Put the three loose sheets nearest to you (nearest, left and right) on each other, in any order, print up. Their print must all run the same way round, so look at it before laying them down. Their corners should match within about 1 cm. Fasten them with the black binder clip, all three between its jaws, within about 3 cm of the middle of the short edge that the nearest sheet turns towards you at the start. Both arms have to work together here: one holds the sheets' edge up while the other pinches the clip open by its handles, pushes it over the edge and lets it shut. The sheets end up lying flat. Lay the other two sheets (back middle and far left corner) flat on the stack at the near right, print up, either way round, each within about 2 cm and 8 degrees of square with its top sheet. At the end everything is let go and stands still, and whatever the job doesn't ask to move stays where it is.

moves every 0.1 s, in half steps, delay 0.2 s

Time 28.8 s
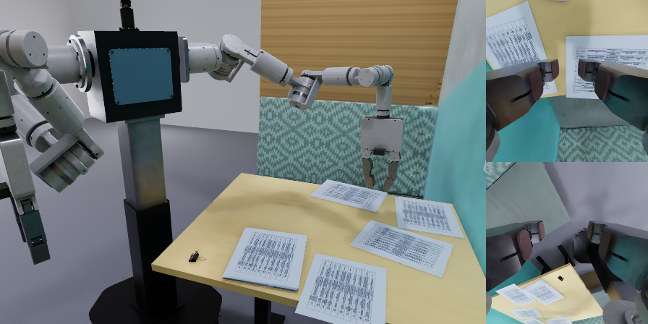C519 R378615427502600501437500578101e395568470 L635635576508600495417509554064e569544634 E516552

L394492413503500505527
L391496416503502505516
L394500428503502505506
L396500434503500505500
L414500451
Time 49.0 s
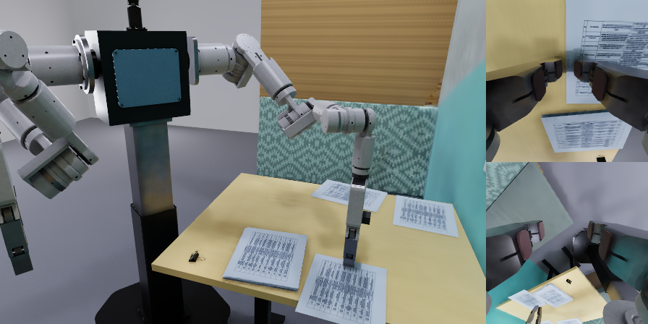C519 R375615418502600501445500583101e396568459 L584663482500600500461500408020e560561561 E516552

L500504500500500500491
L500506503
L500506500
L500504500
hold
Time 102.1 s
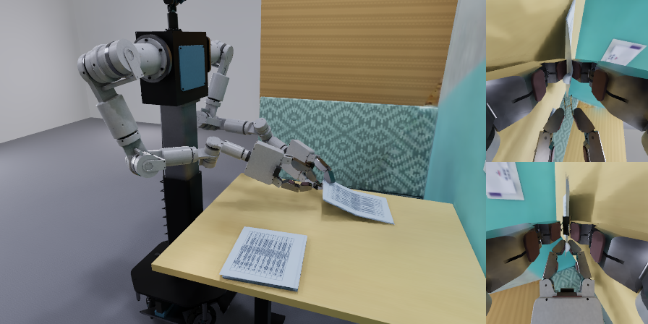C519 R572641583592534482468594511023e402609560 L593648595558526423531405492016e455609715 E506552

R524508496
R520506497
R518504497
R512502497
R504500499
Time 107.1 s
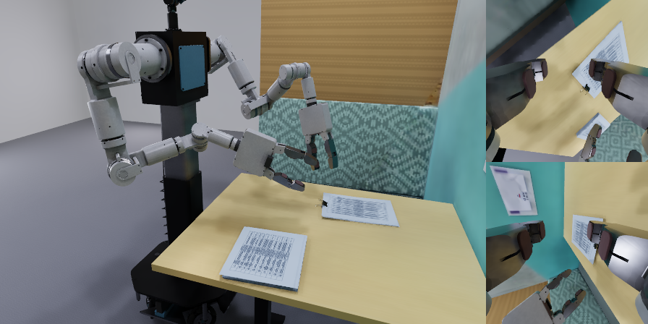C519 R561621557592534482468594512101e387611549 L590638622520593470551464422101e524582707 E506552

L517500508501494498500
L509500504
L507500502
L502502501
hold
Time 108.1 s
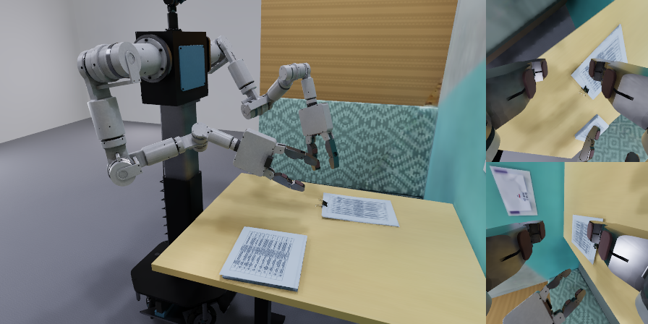C519 R561621557592534482468594512101e387611549 L592638623521593471553464423101e524582708 E506552

hold
hold
hold
hold
hold
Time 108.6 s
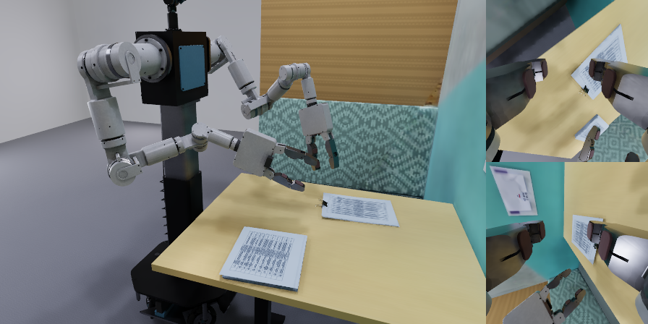C519 R561621557592534482468594512101e387611549 L592638623521593471553464423101e524582708 E506552

hold
hold
hold
hold
hold
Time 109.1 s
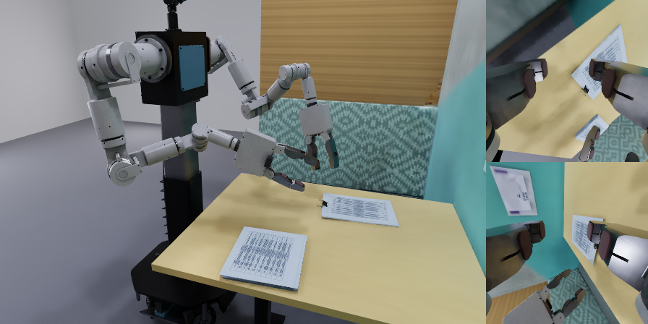C519 R561621557592534482468594512101e387611549 L592638623521593471553464423101e524582708 E506552

done
